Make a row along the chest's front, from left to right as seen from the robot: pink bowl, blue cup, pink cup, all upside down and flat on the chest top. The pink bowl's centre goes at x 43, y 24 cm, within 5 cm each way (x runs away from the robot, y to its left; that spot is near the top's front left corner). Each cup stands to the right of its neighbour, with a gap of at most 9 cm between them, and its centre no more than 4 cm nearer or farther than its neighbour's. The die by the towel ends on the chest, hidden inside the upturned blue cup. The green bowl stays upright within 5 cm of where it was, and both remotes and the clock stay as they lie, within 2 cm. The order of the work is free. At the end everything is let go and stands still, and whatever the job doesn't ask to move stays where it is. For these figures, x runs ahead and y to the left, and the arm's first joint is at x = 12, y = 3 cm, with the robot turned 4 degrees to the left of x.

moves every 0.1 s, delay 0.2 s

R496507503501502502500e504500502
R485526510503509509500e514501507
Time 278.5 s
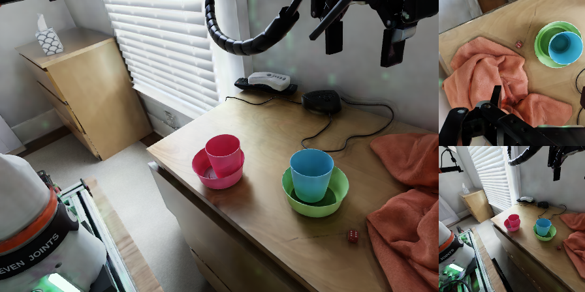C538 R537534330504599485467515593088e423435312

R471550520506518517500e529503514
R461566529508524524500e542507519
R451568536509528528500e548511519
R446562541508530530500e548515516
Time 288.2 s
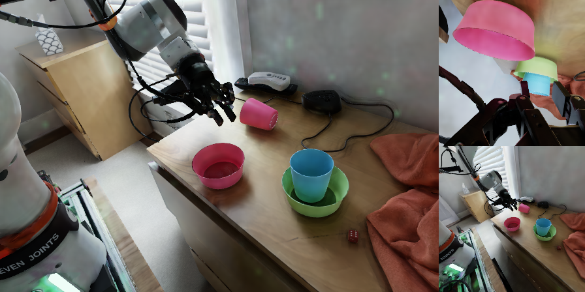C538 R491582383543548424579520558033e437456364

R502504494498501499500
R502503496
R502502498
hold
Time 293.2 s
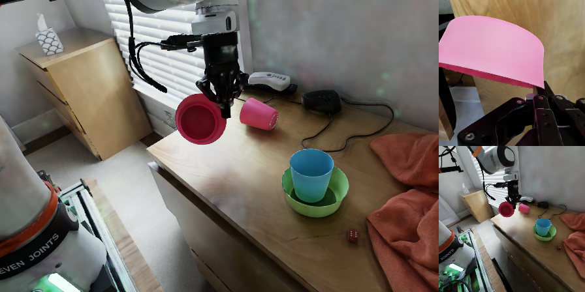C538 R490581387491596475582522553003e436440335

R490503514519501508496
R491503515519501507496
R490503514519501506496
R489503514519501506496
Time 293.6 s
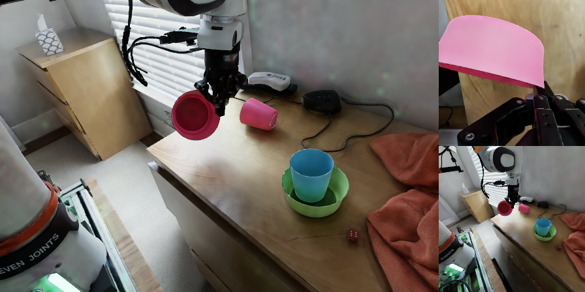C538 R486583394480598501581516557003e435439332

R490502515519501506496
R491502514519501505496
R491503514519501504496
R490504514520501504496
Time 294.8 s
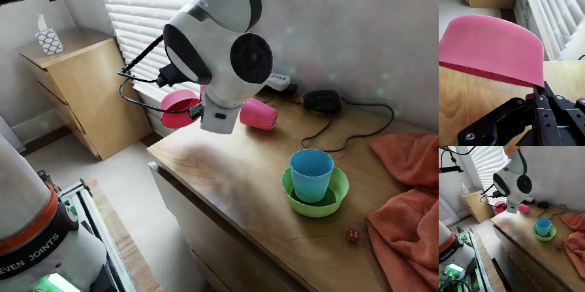C538 R475586410464561571583486554003e446443336

R499515505514500504496
R499514504512500504496
R501510503509500503496
R501508502506500502496
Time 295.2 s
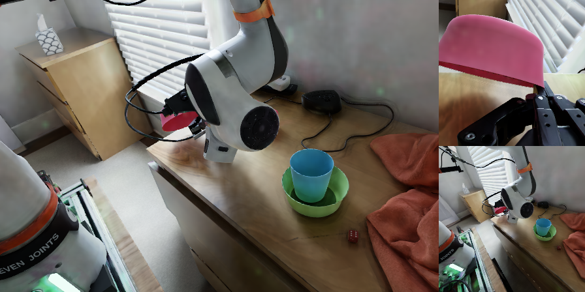C538 R473593412461538584585479549003e461454343

R500502502503500501520
R499498503501500500520e504501496
R501504497497500499520e500497496
R504511492493500498511
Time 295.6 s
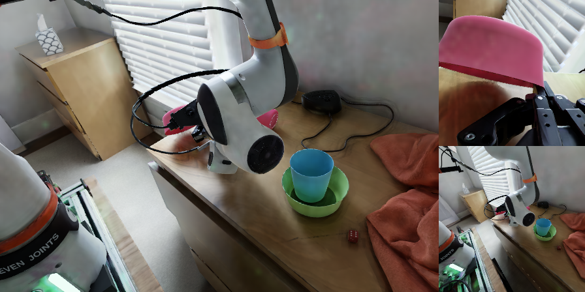C538 R473596413461532586585478547008e467460345

R504511489490501500500
R503509490489502501500
R504504488489502502500
R505502487489503503500
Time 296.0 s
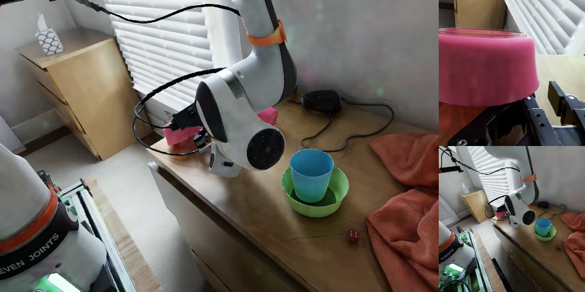C538 R475601409462542583586482548024e466459344

R506500485489503503500
R505498485489504502500
R505494485491503501500
R504491487493502501500
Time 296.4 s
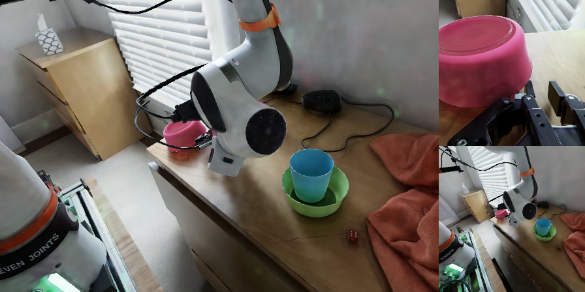C538 R478603403465554577589493545024e462455343

R502492491495501501500
R502486492495501500500
R501478492493501500500
R501480495496501500500
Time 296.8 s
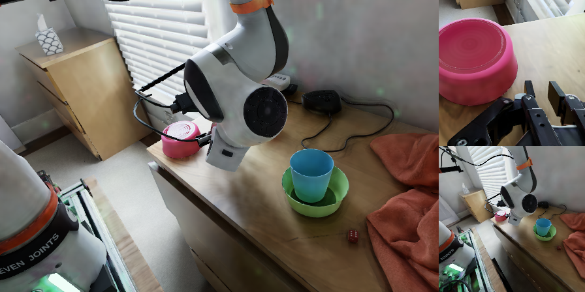C538 R481600398467561572591498542024e457450340

R498492499
R497505499
R500503501
R501497502
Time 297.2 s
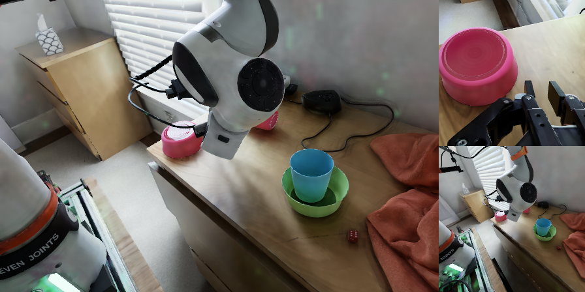C538 R481594397468565569591500541024e451445336

R500498501
hold
hold
hold
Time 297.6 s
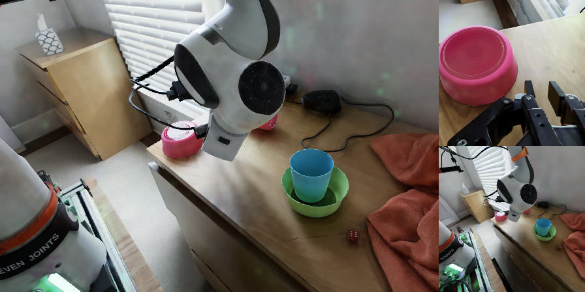C538 R481595397468564570591500541024e451446336

R508491500500496500500
R516482501500492500500
R528481502500491500540
R531489501499491500540
R533497501499491501540
R535497503500491501540
